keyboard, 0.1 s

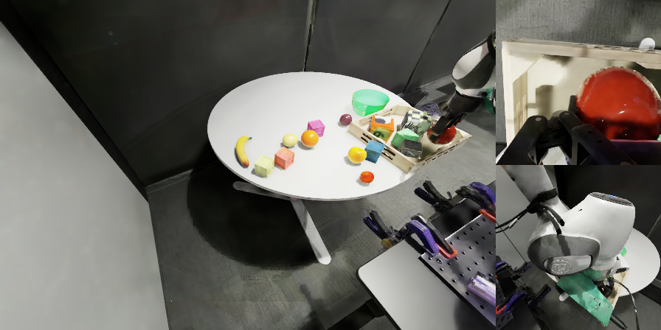R 667 514 583, -1 100 -2, -87 -2 -49, 72. Camera 574, -5 73 69, 100 8 0

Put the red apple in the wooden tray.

> f3 x40
